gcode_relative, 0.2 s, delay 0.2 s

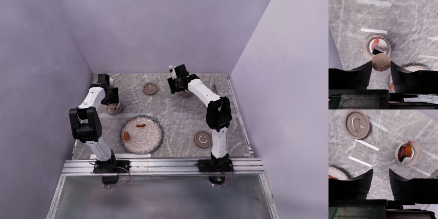R 472 -80 137, 55 26 -79, 42 -91 -1, 51. L 387 338 105, 42 5 -91, 9 -100 -2, 55. Camera -177 20 954, 52 -2 -86, -1 -100 2

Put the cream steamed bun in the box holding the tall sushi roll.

T1 G91 G1 X-1.6 Y2.3 Z0.3 A0.0 B0.0 C0.0 S50.4
T2 G91 G1 X1.0 Y2.2 Z-1.3 A0.1 B-0.3 C0.3 S48.4
